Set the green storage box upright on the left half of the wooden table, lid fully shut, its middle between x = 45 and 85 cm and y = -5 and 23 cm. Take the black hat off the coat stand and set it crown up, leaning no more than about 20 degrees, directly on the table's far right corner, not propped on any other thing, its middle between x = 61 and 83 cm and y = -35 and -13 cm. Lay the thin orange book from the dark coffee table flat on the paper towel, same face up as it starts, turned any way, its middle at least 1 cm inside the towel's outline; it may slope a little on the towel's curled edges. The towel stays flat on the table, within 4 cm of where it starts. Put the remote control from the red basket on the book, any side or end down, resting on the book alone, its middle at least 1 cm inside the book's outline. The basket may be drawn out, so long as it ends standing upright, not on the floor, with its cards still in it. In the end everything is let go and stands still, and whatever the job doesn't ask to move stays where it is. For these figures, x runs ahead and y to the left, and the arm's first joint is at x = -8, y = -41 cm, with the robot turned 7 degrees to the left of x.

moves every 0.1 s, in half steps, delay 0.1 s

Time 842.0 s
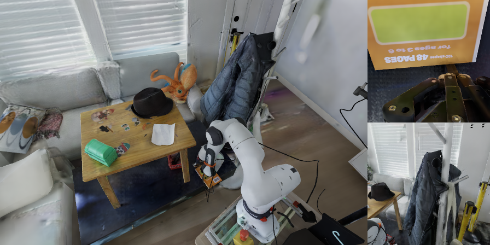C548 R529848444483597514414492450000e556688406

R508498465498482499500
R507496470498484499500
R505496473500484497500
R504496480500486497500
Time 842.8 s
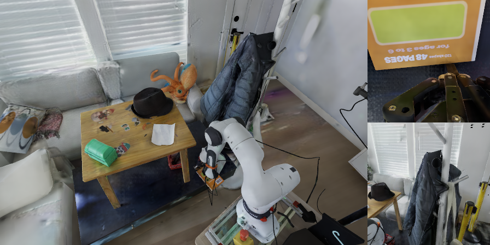C548 R530847439483598513417492445000e554686405

R493454502498490499500
R500474494497490497500
R502492488497490497500
R502500488497492497500
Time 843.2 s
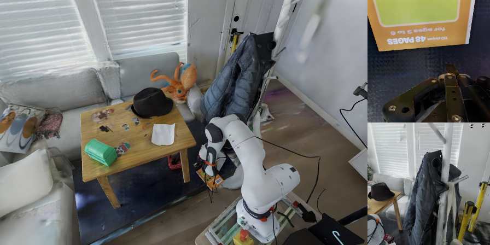C548 R529840441482597514417492445000e554680405

R502502491497492497500
R501500496497492497500
hold
R499498502
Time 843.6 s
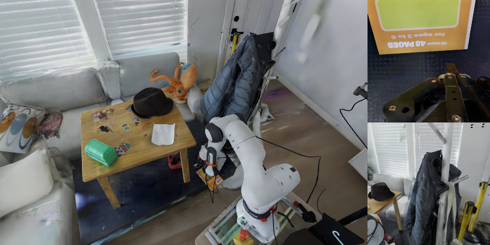C548 R529841439483598512419493442000e555680406

R497498503
hold
hold
hold
